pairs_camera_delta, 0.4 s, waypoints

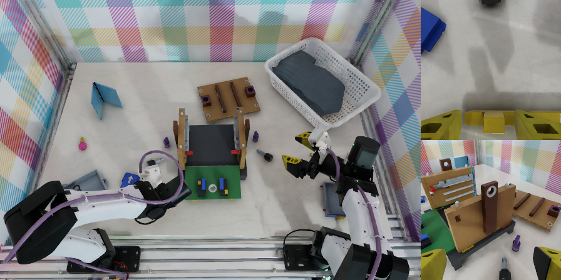R 228 24 880, -78 -39 48, 59 -71 38, 69. L -165 172 989, -13 0 99, 96 -25 13, 42. Camera 967, -1 -50 -87

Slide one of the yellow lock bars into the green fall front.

R: position x=+0 y=+0 z=+0 grip=+1 | L: position x=+2 y=+2 z=+1 rotation rx=-0.8 ry=+0.6 rz=+0.6 grip=-1
